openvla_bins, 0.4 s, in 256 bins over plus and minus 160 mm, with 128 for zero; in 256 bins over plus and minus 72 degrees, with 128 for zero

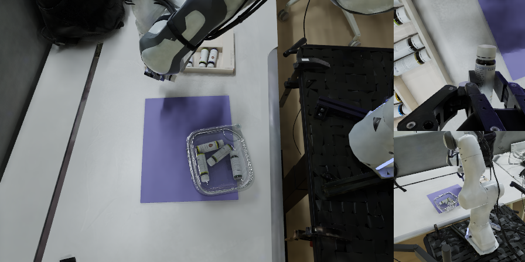R -98 -169 947, 0 38 92, -43 83 -35, 23. Camera 842, 0 -46 -89

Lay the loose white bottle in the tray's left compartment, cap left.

123 81 149 138 149 191 0
